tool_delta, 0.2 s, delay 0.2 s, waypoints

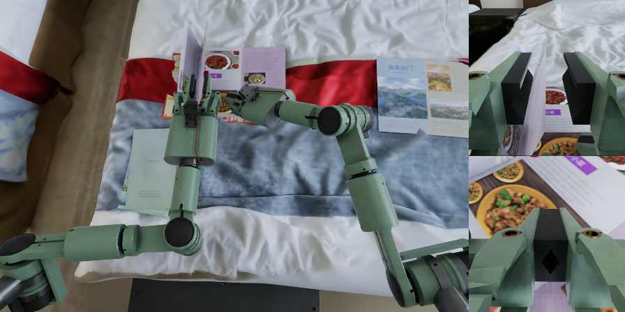R -47 716 372, -60 64 49, 64 1 77, 0. L -108 573 339, 4 16 99, 100 0 -4, 22. Camera 734, -5 96 28, 100 6 0

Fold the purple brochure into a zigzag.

R500500500500499500500 L506499500500499500541
